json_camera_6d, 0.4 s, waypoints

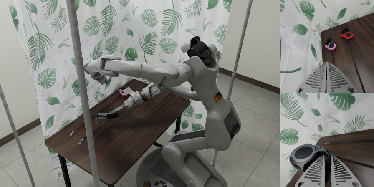R -201 133 1854, -87 49 7, 7 -1 100, 18. L -245 -76 1978, 19 28 94, 70 63 -33, 0. Camera 1283, 0 -83 -56
{"right": {"position": [-0.201, 0.133, 1.854], "rotation": [-0.490, -0.872, 0.023, 0.071, -0.014, 0.997], "gripper": 0.018}, "left": {"position": [-0.245, -0.076, 1.978], "rotation": [0.684, -0.726, 0.074, 0.703, 0.630, -0.330], "gripper": 0.000}}

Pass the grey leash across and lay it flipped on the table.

{"right": {"position": [-0.230, 0.167, 1.844], "rotation": [-0.515, -0.821, -0.245, 0.062, -0.321, 0.945], "gripper": 0.000}, "left": {"position": [-0.243, -0.073, 1.983], "rotation": [0.671, -0.737, 0.087, 0.716, 0.613, -0.334], "gripper": 0.000}}
